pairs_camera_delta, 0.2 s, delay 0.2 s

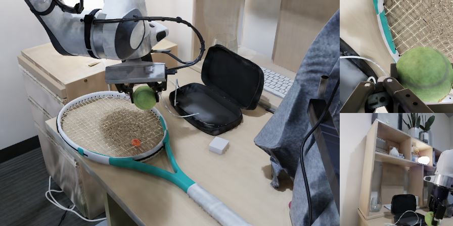R -66 -38 979, 10 68 73, -99 5 10, 62. Camera 604, 0 -83 -55

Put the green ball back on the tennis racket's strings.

position x=-58 y=+21 z=-19 rotation rx=-3.7 ry=-5.9 rz=-6.3 grip=-40
